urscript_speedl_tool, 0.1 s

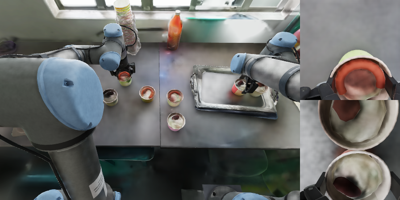R 503 695 476, 0 100 0, -11 0 -99, 87. L -156 707 555, 0 100 0, 99 0 16, 69. Camera 748, -1 87 49, 100 1 0

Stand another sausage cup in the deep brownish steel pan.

speedl(in_tool([-0.001, 0.001, -0.105, 0.00, 0.00, 0.00]), a=5) # right
rq_move(0) # right
speedl(in_tool([-0.001, -0.004, -0.148, 0.00, 0.00, 0.00]), a=5) # left
rq_move(55) # left
